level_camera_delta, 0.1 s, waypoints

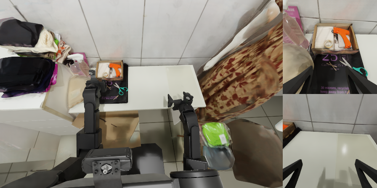R 234 645 324, -18 26 95, 98 2 18, 99. L -251 633 406, -5 56 83, 100 -1 6, 59. Camera 816, 2 89 45, 100 -2 0

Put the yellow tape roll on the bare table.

R573505488501496498500 L497536606482501500501
